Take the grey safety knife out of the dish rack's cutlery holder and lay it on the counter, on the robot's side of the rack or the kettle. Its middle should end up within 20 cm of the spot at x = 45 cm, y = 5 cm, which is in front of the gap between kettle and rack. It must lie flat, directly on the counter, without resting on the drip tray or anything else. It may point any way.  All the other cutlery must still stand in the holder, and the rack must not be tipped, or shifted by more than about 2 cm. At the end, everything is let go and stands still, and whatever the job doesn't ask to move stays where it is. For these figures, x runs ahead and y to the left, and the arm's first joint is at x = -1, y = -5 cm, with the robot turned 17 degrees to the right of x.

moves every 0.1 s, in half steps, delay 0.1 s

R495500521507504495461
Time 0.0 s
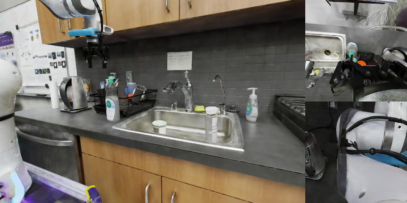C511 R429496442497600508407494537087e381420328

R492500542513506491461
R484500569522510490464
R479502585528514488475
R477504586531514488486
R474504589533516492500
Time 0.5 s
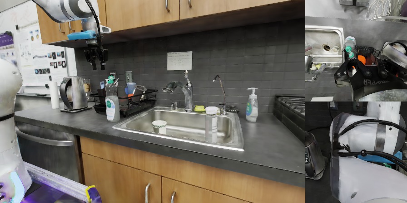C511 R427495455506597523409495542050e381420329

R475502590535516495500
R475502587534514496500
R476502589535514498500
R474502593539514500500
R475504587537514501500
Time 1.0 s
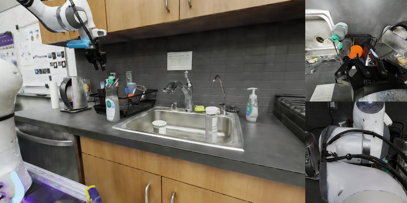C511 R424495471512590542412490547050e381420332

R476510589538512503500
R479514590541512503500
R483516575535510505500
R489530573532508504500
R493542575531508506500
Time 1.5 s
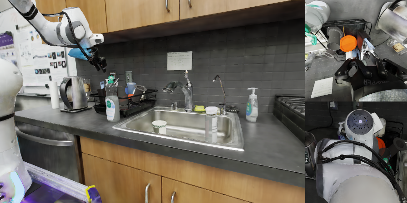C511 R421497486515577561415478548050e383419340

R496548578529508504500
R496544561522506504500
R499544552518506505500
R502538542517504503500
R504532538517504503500
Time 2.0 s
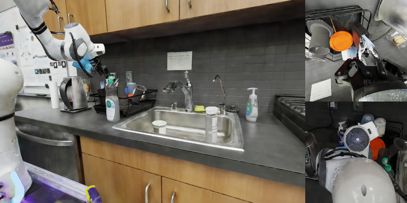C511 R421505497516568572417469547050e387420353

R504530534514502503500
R507528527510502500500
R504522524508502502500
R505516521508500502500
R505512521507500500500
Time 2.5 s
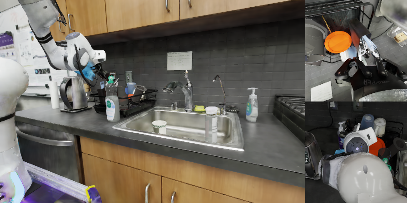C511 R421511501517563576418466546050e391421361

R506512520507502500500
R502512520507502500500
R499508520506500501500
R501504516
R504500512
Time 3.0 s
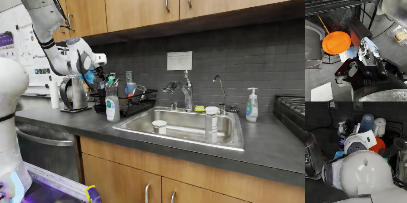C511 R421514503517561578419464546050e392422365

R505496511
R507494510
R507494510
R506496508
R503500505
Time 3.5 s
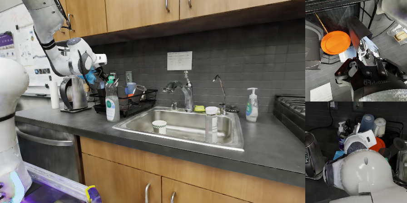C511 R422513504517560578419464545050e392422366

hold
hold
hold
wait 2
R503510515502502499500
R508518529
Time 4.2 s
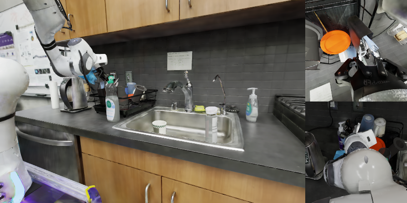C511 R422513505517560578419463545050e392423368

R509526538
R507526539503500498500
R508524536
R507520532
R507516527
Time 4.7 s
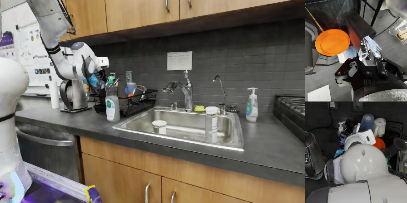C511 R423517510517559579419463545050e393425373

R504512524
R505510521
R504510519
R504510517
R504508512
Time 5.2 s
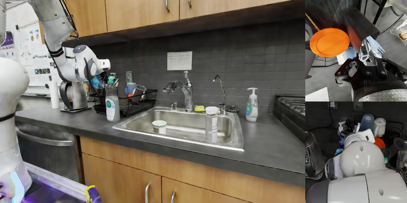C511 R424519513518558579418464545050e394427378

R501504509
R502502506
hold
hold
hold
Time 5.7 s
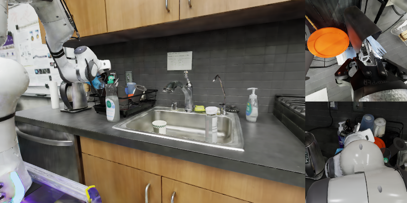C511 R424520514518558579418463545050e394428379

hold
R500500500498502501460
R500500500500502500460
R500500500500500500460
R497502499499500498463
R499502498499500498466
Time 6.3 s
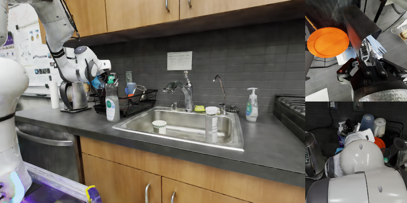C511 R424520514518558579419463545034e394428379

R499502498499500498466
R499502498499498498466
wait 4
R501496502
R503490505
R506478513
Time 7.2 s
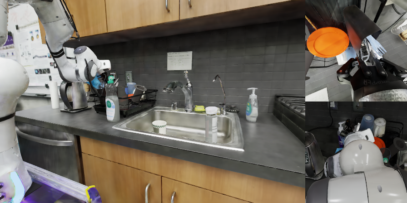C511 R424520514518558579419463545034e394428379

R511466519
R517450527500502500490
R521436534
R523426537
R526420538
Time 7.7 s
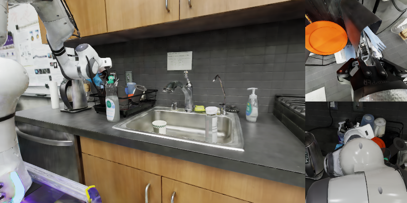C511 R426513520518558579418464545034e394427378

R525406529500504500490
R520394518
R508380487
R496372459
R491404455
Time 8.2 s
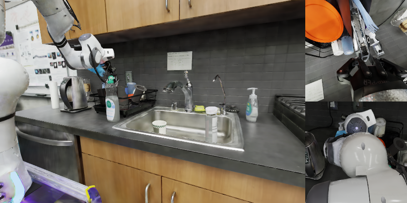C511 R429498523519558579419465546034e394426375

R492440460
R493476468
R494496477
R495500482
R495494486
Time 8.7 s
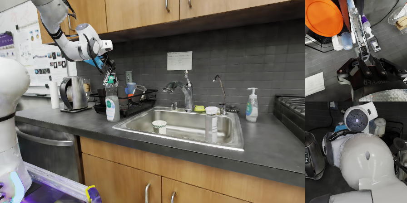C511 R428492519519558579418465546034e392423367

R498490489
R497490492
R499494496
hold
hold
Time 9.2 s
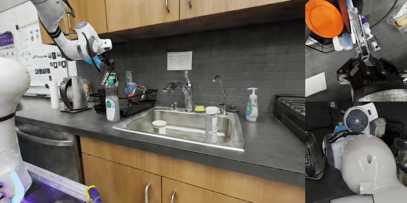C511 R428490518519559579419464547034e392422365

R501502504
R501502504
R501502504
R501502504
R501502504
R501502504
R501502504
R501502504
R489502488495494496490
R475504471489488495490
R458506449483482493490
R442502426477476491490
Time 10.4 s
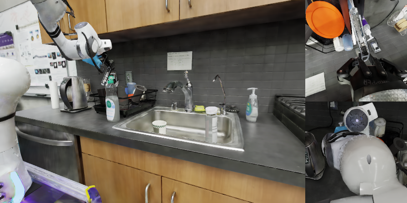C511 R425492515517563576416469544034e391421362

R438498417477476491490
R436498408477476491490
R436500403477474491490
R438502407479474490490
R438504407479474490490
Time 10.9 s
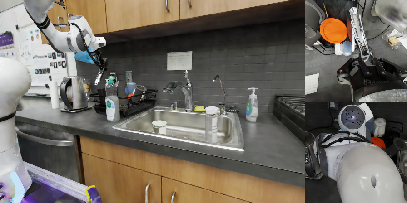C511 R414493502510573568409480536034e390419351

R435508406476472490490
R441508412478474489490
R443514413478472489490
R443522413476472487490
R449522423479474490490
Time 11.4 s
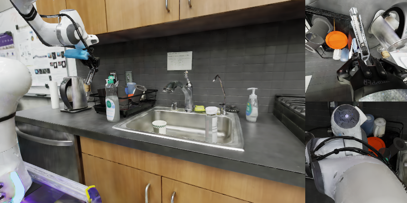C511 R403497488505583556403490524034e389419340

R452532426478472489490
R453540428478470489490
R460538438482472491490
R461544440480472492490
R461550440477470491490
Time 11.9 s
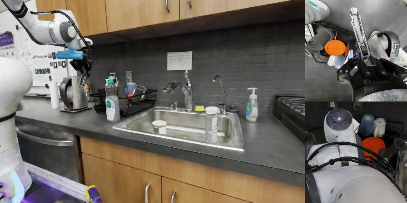C511 R396505479502589545401496511034e389419336

R464548445480472492490
R463552446480472492490
R461558444479470490490
R465552449480472492490
R467558452477470491490
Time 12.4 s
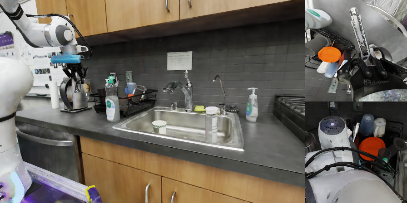C511 R389517468499595530400502493034e389419336

R469566458477468491490
R476560468480472492490
R479570476483476493490
R482578481483478493490
R485584481484478494490
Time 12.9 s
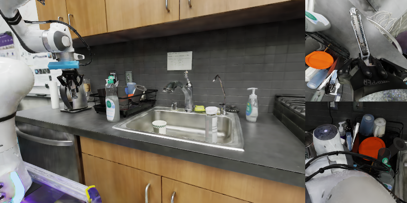C511 R384530461500599517402504479034e389419342

R488592489485480493490
R493596497488480494490
R495598503488480494490
R496572508492484496490
R496568512495486496490
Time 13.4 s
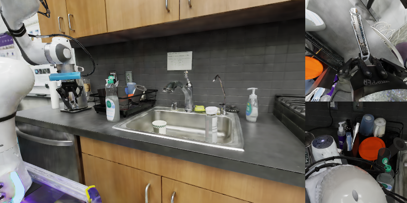C511 R384545458502600507405504470034e388419352

R496560515498488497490
R497558517499490498490
R496552515499490498490
R496546515499492498490
R497538517502494499490
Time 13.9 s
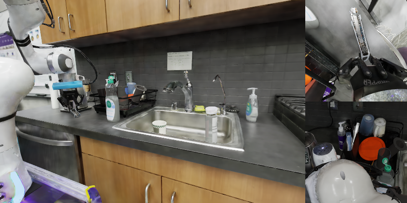C511 R384557458503600504406505466034e387421361

R497530517
R497524517
R496520515
R497518514
R497518514
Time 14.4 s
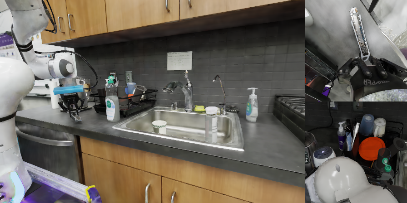C511 R384561458504600504406505465034e386422365

R496518512
R496512512
R496508512
R496502512
R498500511
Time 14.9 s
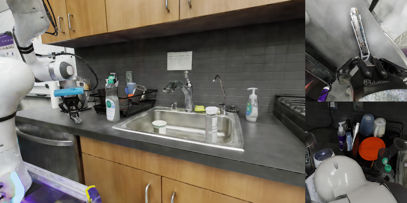C511 R383563459504600504406505465034e386423367

R498500511
R498500511
R498502508
R500502507
R501502504
R502502503
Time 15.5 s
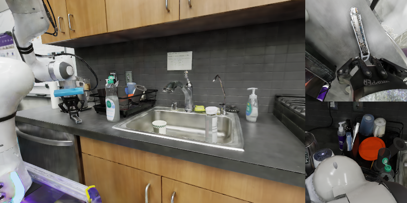C511 R383563460504600505407505464034e386423368

R504502502
hold
hold
R502500499500500500540
R502500499498500501540
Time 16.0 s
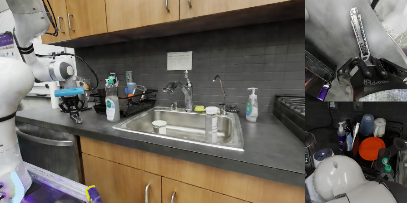C511 R383563460504600505407505464038e386423368

R501478497498500501540
R499456498500500500540
R497422495498500501536
R496392488498500501526
R497360478498500501517
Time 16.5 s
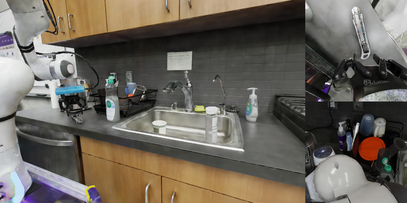C511 R384558462504600506407505463081e386422364

R497342468498500501507
R498334458
R497334453
R498336451
R496340452
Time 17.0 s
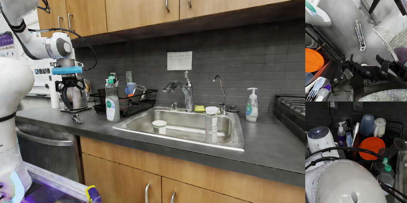C511 R384530459504600506407506463088e388419346

R496342452
R495344455
R494390463
R492436471
R491476477
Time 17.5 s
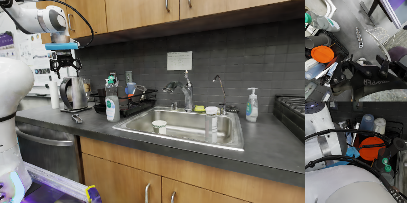C511 R384505455505600507407507464088e389419333

R492496481
R491498487
R492496491
R494496495
R495494496
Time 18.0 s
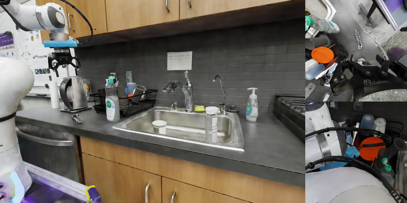C511 R384505453504600505407505463088e389420331

R498496497
hold
hold
hold
hold
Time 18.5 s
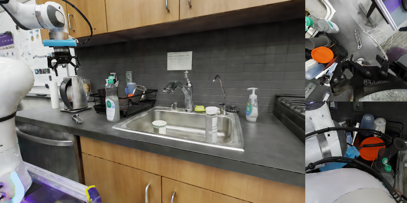C511 R383504453503600505407505463088e389420331

hold
hold
hold
hold
hold
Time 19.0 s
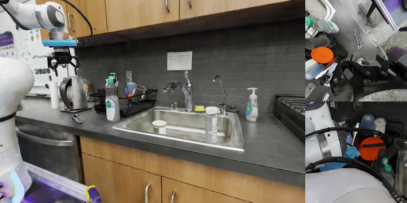C511 R383504452503600505407505463088e389420331

hold
hold
hold
hold
hold
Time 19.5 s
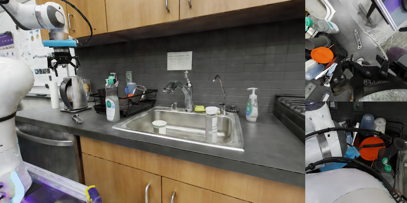C511 R383505452503600505407505463088e389420331

done
